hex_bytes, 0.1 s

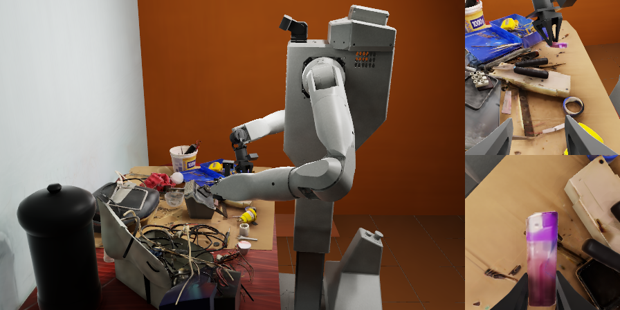R 67 831 1939, 20 85 -48, -85 -9 -52, 23. L -12 727 1623, 12 36 93, 99 2 -14, 45. Camera 901, 0 34 94, 100 0 0

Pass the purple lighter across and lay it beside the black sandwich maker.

86F87E7DE7C58CF83FDEB83180B8A28408908027C5
